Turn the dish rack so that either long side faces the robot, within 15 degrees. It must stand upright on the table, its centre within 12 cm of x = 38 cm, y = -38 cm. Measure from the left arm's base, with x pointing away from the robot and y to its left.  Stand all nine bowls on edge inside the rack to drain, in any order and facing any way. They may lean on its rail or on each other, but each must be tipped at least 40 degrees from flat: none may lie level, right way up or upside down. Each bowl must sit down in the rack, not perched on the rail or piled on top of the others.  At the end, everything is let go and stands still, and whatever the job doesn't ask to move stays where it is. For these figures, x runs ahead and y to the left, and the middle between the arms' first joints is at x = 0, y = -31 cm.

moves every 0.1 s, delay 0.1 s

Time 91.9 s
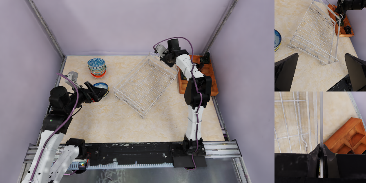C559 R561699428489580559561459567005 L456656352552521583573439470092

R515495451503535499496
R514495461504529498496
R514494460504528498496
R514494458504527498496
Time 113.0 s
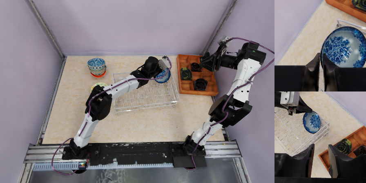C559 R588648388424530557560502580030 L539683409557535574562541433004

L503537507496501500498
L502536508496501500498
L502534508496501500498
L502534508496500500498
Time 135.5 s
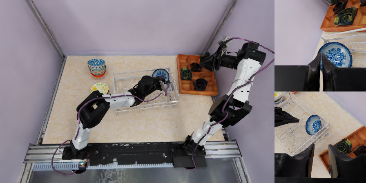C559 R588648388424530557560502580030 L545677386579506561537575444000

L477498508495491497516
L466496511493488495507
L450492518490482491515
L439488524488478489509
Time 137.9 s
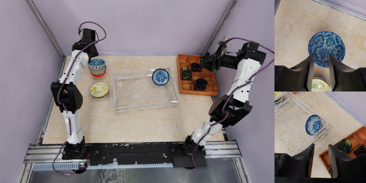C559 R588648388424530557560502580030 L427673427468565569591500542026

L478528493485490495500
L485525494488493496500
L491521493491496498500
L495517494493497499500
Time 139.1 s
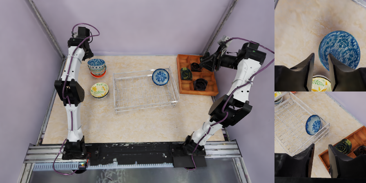C559 R588648388424530557560502580030 L419681427465576554585502552026

L499498499
L499497500
L499497500
L499497500
L500497500
L500497500
L500497500
L500497500
L499497500
L499500502
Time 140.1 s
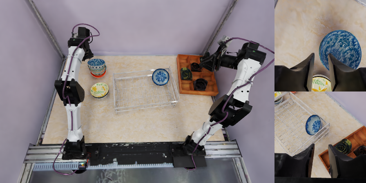C559 R588648388424530557560502580030 L419682426465577554585502552026

L498503503
L496509506499501501500
L495514509498501502500
L495514509
L496521506497501502500
L497524501496501502500
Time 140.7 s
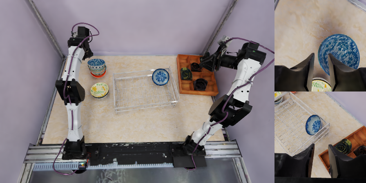C559 R588648388424530557560502580030 L418682429465576555585501553026

L497522500496502502500
L498516501498502502500
L499506503
L499506502502502501500
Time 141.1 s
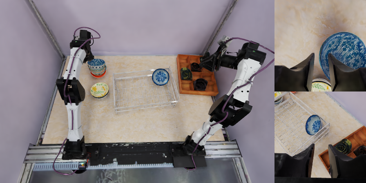C559 R588648388424530557560502580030 L418690428464579550585504553026

L499503500502501501500
L500496500504502501500
L500488502506501501500
L500484502506501501500
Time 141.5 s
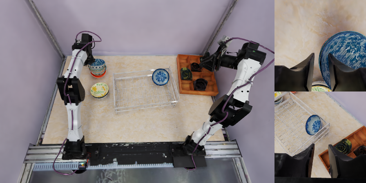C559 R588648388424530557560502580030 L418696427464580548585507553026

L500482503506501501500
L500485502505502501500
L500486501504502501500
L500486501504502501500
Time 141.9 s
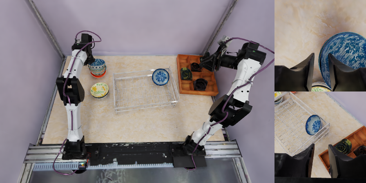C559 R588648388424530557560502580030 L418695428464579549585505553026

L500486501504502501500
L500487501503501501500
L500491501
L500497501
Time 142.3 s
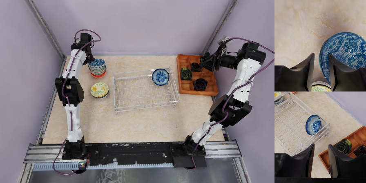C559 R588648388424530557560502580030 L418692427464578552585504552026

hold
hold
hold
hold
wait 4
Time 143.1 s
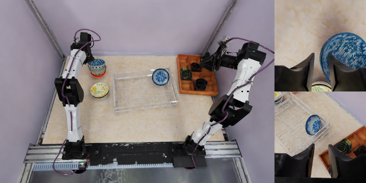C559 R588648388424530557560502580030 L417691428464577552585505552026

L501502500
L501503500
L501504499
L500504499
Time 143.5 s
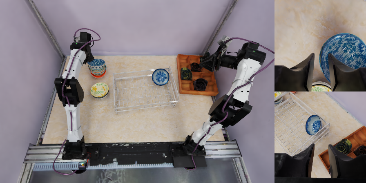C559 R588648388424530557560502580030 L417691428464577553585504552026

L500506498
L500506498
L501508498
L501511497
L500511497
L500510497
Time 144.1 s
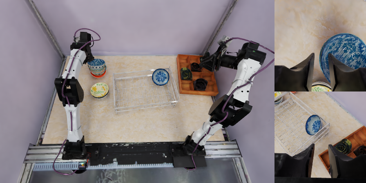C559 R588648388424530557560502580030 L417692428464577552585505552026

L500503499
hold
hold
hold
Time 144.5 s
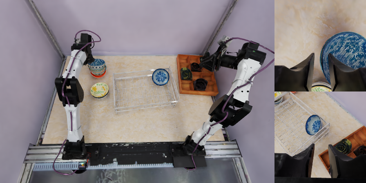C559 R588648388424530557560502580030 L417694427464578551585506552026

L500497500
L500495501
L500493501
L500493500
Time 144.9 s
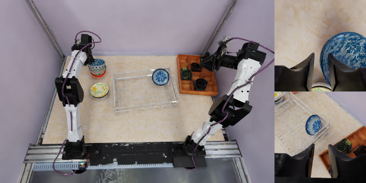C559 R588648388424530557560502580030 L417695427464578551585506552026

L500494500
L500494500
L500496500
hold
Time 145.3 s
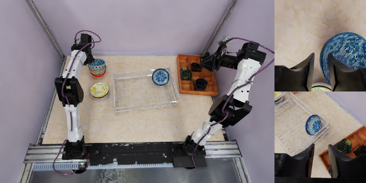C559 R588648388424530557560502580030 L417694427464577552585505552026

hold
hold
L500498500500500500475
L500496501500500500475
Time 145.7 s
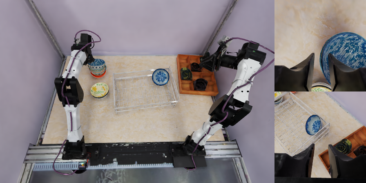C559 R588648388424530557560502580030 L417693427464577552585505552021

L500496501500500500485
L499498500
L497500500
L498500500
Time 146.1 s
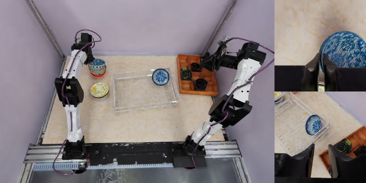C559 R588648388424530557560502580030 L418692428464577553586504552004

L498500500
L498500500
L498500501
L498500501
L498502503
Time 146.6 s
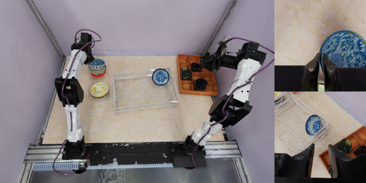C559 R588648388424530557560502580030 L418691427464577552586505552004

L498505502
L499505502
L499505502
L499505502
L499505502
L499503502
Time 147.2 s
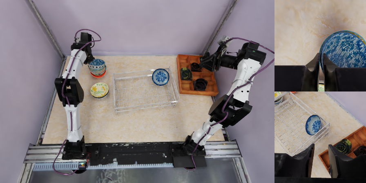C559 R588648388424530557560502580030 L418692427464577552585505552004

L499501502
L499501502
L499499502
L500496501
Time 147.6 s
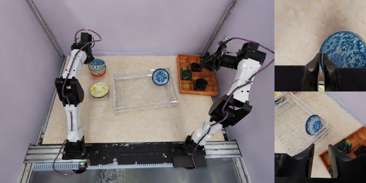C559 R588648388424530557560502580030 L418692427464577552585505552004

L500490502
L500484501
L503473499501501500497
L505466495501502501497
